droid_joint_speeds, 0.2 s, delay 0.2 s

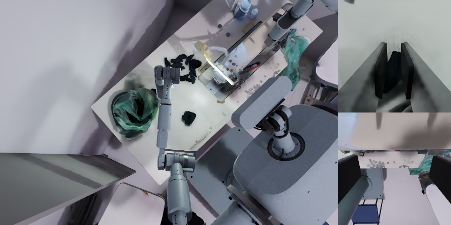R joints -158 -39 -118 -117 95 135 61, 313 -418 313, 0 -1 -100, -2 -100 1, 88. L joints -165 -113 133 -58 -6 94 78, 523 37 12, 0 -1 -100, -80 59 0, 16. Camera 257 237 1312, 12 -12 -99, -69 -73 0

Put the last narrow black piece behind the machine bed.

[0.00, 0.00, 0.00, 0.00, 0.00, 0.00, 0.00, 0.00, 0.01, -0.11, 0.06, -0.04, 0.05, 0.08, -0.09, 0.86]
